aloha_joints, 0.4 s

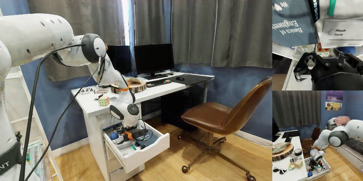R joints 33 74 -5 -85 106 150 -143, 548 351 -213, 15 58 -80, -97 24 0, 72. Camera 126 -392 357, 57 77 -28, 79 -61 -7
[0.569, 1.294, -0.079, -1.481, 1.848, 2.624, -2.502, 0.87]

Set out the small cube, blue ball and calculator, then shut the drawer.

[0.572, 1.294, -0.078, -1.475, 1.805, 2.646, -2.448, 0.86]
